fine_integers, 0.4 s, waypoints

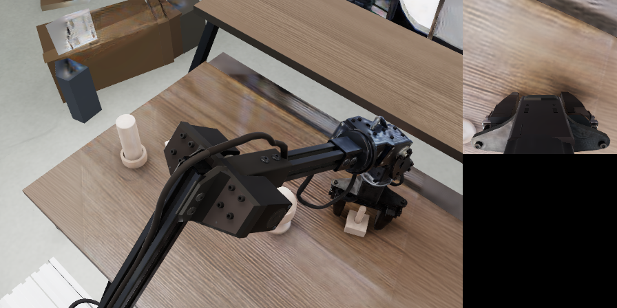R 406 -102 16, 0 1 -100, 32 -95 -1, 49. Camera 23 -176 596, 47 39 -79, 63 -77 0
40582,-10188,1602,-30929,-5095,49,4877

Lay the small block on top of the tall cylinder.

40657,-10338,1869,-30958,-5150,17,1344
